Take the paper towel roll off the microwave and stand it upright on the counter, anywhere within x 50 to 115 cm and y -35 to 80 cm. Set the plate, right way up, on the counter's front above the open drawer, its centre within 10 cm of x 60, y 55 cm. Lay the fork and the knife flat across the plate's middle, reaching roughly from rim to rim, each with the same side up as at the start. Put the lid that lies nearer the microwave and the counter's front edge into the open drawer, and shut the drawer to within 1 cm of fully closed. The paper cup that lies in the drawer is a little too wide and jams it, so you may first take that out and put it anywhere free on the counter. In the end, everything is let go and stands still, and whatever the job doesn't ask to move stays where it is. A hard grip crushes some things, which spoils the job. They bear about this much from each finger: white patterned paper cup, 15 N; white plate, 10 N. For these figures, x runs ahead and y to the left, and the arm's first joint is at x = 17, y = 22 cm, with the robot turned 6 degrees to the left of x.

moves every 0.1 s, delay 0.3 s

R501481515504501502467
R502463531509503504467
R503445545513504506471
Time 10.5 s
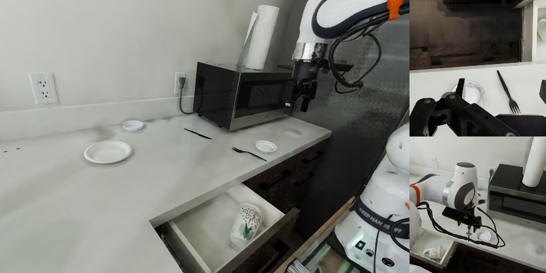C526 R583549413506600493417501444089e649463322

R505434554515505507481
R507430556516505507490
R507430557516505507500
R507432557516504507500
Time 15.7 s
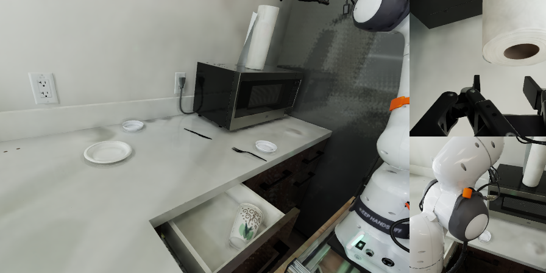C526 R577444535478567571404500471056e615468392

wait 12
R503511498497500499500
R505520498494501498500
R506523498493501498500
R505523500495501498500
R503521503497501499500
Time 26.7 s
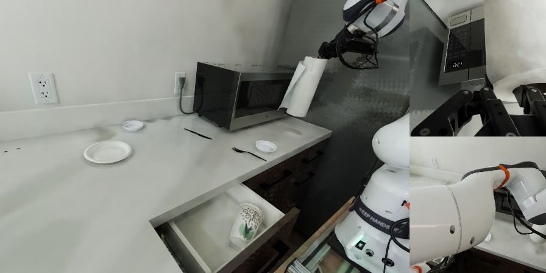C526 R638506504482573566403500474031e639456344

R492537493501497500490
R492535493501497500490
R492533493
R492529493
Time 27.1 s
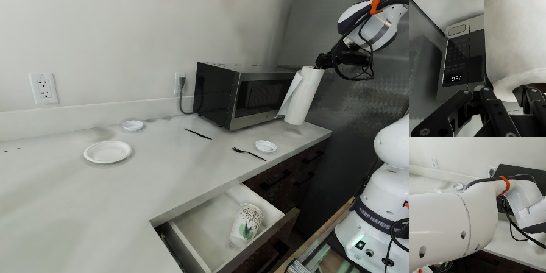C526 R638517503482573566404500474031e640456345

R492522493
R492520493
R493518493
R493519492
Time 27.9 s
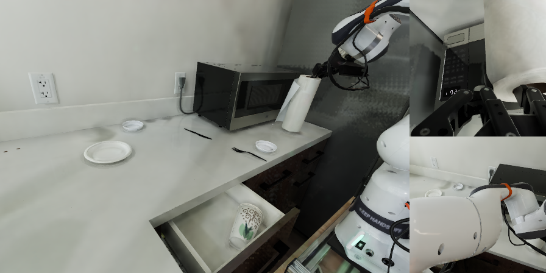C526 R638527503481572566404500473031e641456348

R492513493
R493511492
R493510492
R493509492
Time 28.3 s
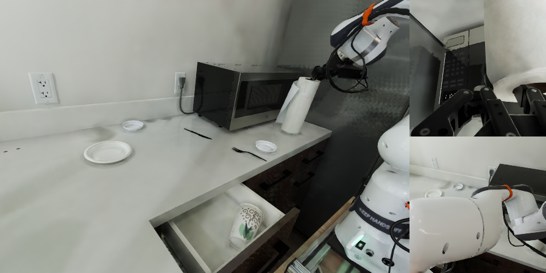C526 R638529503481572566404500473031e641456349

R492509492
R493508492
R494504493
R496503493
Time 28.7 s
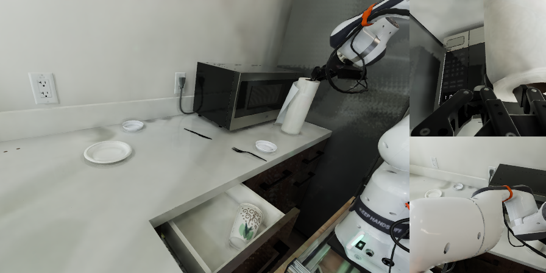C526 R638530503481572566404500473031e641456350

R497503494
R497504495
R497504497
R498504498
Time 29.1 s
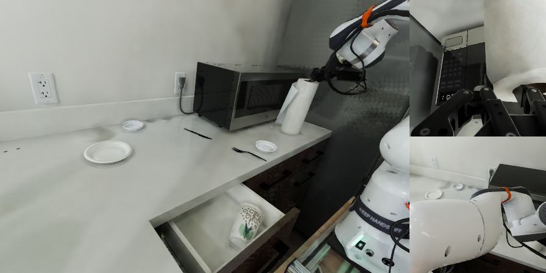C526 R637531502481572567404501472031e642456349

R498504499
R499504499
R499504499
R499504499499500500526
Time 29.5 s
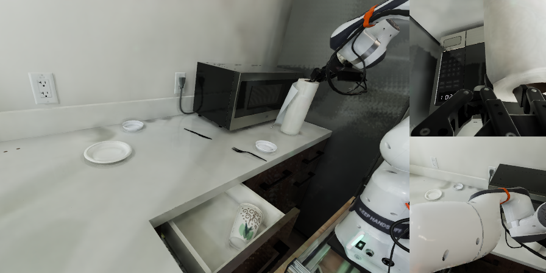C526 R636531501480571567404501471031e643456348

R499504499499500500526
R499504499499500500526
R500501501499500500517
R502498502500500500508
R503496503
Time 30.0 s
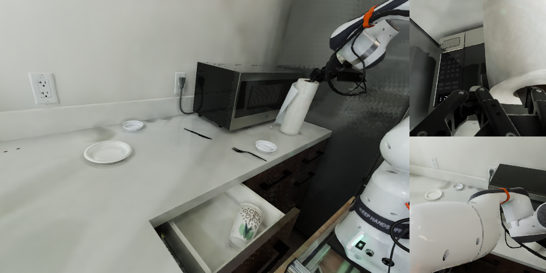C526 R636532501480572567404500471044e643456348

R503496503
R503496503
R502496503
R501496503
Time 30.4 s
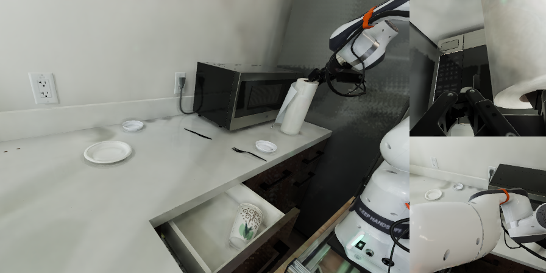C526 R635533500480572566404500471057e643456348

R501496503
R500497502
R501487500
R502477497
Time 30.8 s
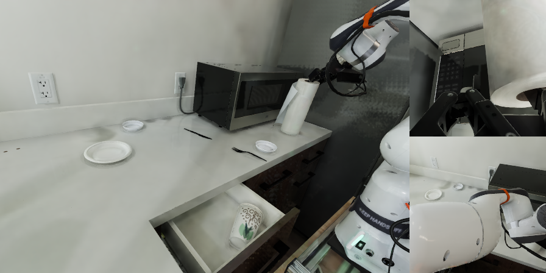C526 R636533501480572567404500471057e643456348

R500468493
R498462488
R486468480499502500532
R475477473499502500532
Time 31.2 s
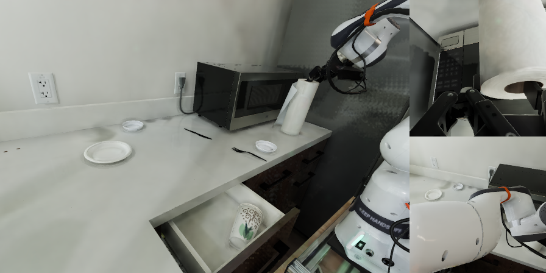C526 R636529501479572567405500470057e643456347

R470487471499503500529
R466494467499503499519
R467499466499503499510
R470500466499503499500
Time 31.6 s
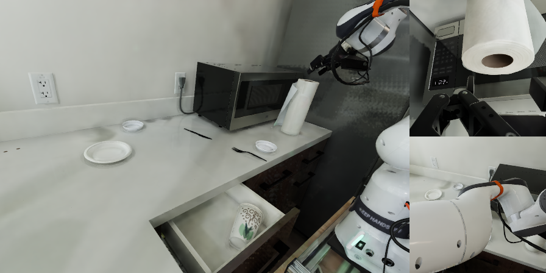C526 R632520499478571567405500469069e642456342

R481501472500503499500
R486501475500503499500
R490501478500504499500
R490501480500504499500
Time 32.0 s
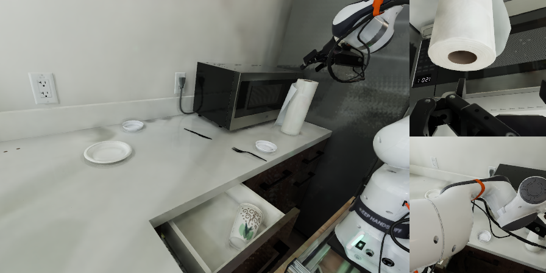C526 R621517493477571566405499468088e641457335

R490502481499504498500
R492503483499503498500
R495503485499503498500
R497503486500503499500
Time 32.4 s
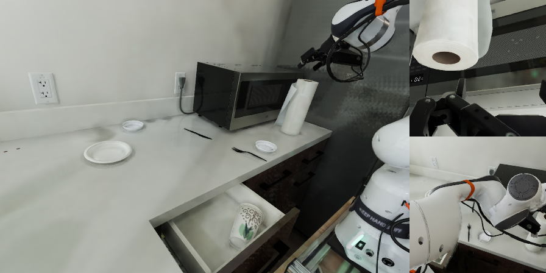C526 R615515488477571566405499468088e640458330

R497504486500504499500
R497504486500504498500
R498504487500504498500
R500504490500504498500
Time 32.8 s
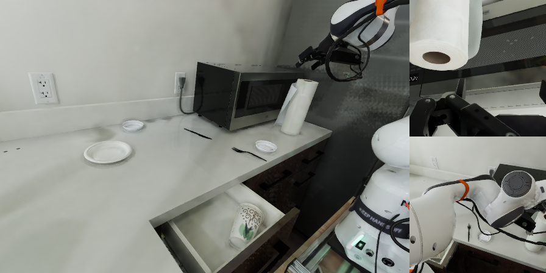C526 R611515485477571566405499468088e640459328

R503504492500504498500
R505505493500504498500
R505505493500504498500
R505505493500503498500
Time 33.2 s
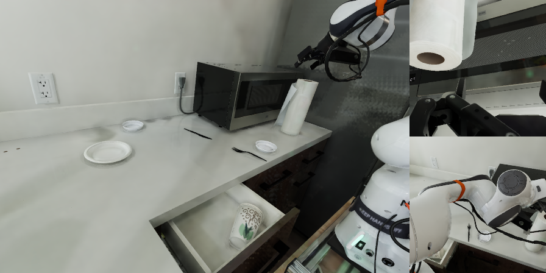C526 R609514484477571566405499468088e639459326

R503504494500503499500
R502502496
R501500498
hold
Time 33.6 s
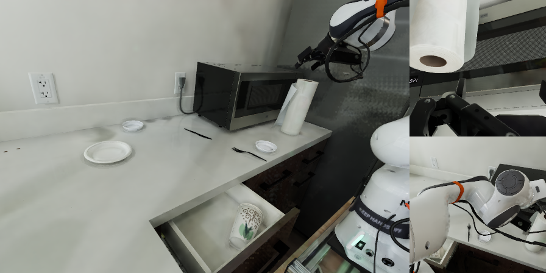C526 R610515483479572566405500470088e639459326

hold
R500499502
R500500503
R500500503
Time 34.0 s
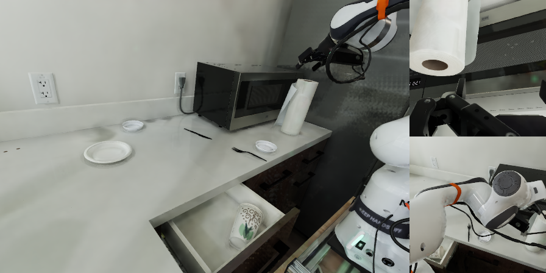C526 R611516481480572566404500471088e638460324

R500500503
R500500502
R500501502
R500501502
R500501502
hold
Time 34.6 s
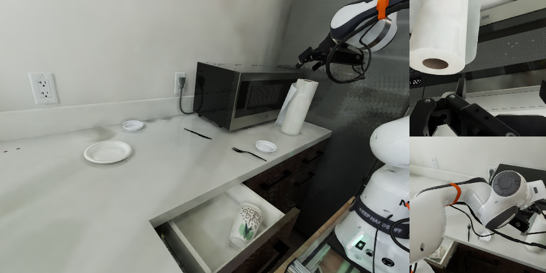C526 R611515482480572567404500472088e638460324

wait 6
R498500500e501500501
R492503499498500501500e501499503
R484509497496500503500e502499505
R473516494494500504500e503498508
R461523489491501506500e504497510
R452530484488501507500e504497512
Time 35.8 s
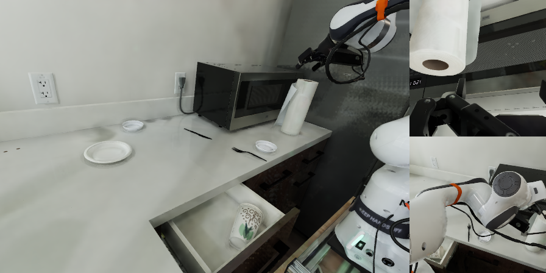C526 R611516482480572567404500472088e638460324

R445537478485502508500e504497514
R439542471483503508500e504496515
R435546465481504507500e503496516
R433549458480505506500e502496518
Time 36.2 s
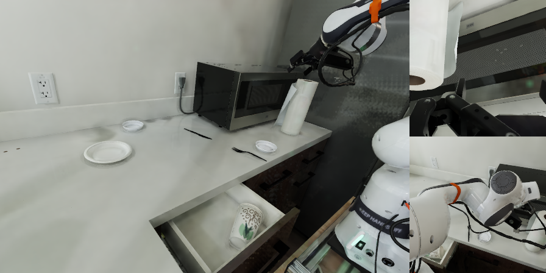C526 R600522480476575562404492473088e639459328

R432552451478506505500e501496519
R432554444477507504500e500496520
R434556437476508503500e498496521
R437557431476509501500e496496521
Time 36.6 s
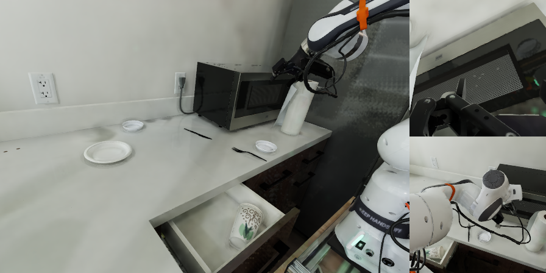C526 R584533473472581551404481477088e640458333

R442557425477510498500e493497521
R448557420477511495500e491497520
R455556416478512493500e490497519
R462555413479513491500e488498519
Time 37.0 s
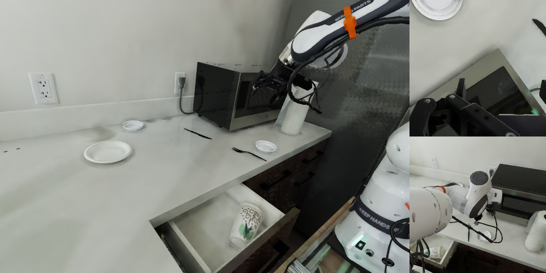C526 R560551454471590532404472490088e639456340

R470553412481514489500e487498517
R478551411483514488500e485498515
R486549411486514486500e484499513
R494546413488514485500e484499511
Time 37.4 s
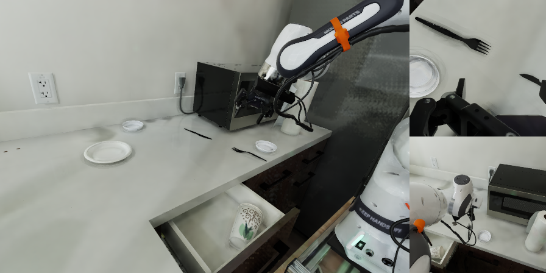C526 R545568430478596515403477506088e636455346

R501543416490514484500e483500509
R508540421492513483500e483500507
R513536426495513483500e483500505
R518533432497512483500e484501504
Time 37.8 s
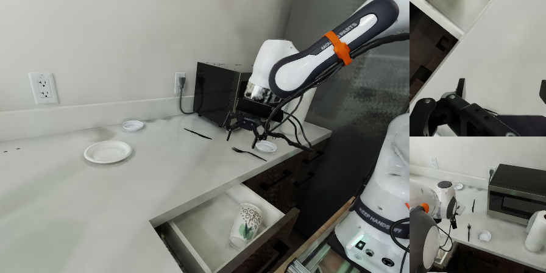C526 R538581408489599504403488520088e631455351

R521529438499512484500e485501502
R523525444500511485500e487501500
R524522451501510486500e488501499
R524518458502508487500e490501498
